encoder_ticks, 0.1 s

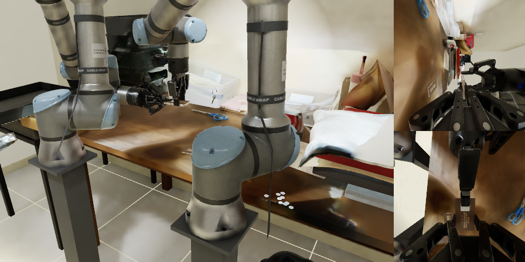R joints -30 -96 -110 -64 90 -40, 361 64 158, 0 0 -100, 98 18 0, 49. L joints -52 -101 -138 -120 28 89, 353 109 152, 17 -98 -1, 0 -1 100, 8. Camera -543 -601 520, 77 50 -40, 54 -84 0
1712,953,800,1317,3073,1591,49,1453,893,477,685,2364,3061,8

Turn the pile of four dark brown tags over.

1712,953,800,1317,3073,1591,43,1453,893,477,685,2364,3061,0
